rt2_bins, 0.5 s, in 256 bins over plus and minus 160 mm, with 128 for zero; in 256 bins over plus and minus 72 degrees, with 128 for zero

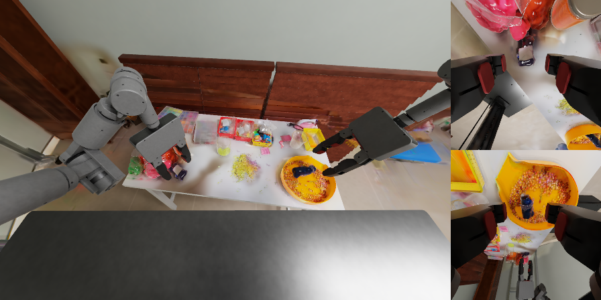R 495 -476 120, -1 40 -92, -100 -1 1, 106. L 483 244 91, 0 0 -100, 73 -68 0, 106. Base. Head 0 55. Camera 138 2 738, 57 0 -82, 0 -100 0

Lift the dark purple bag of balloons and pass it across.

0 129 126 131 128 128 128 0 128 127 125 128 128 128 9 128 128 128 128 128
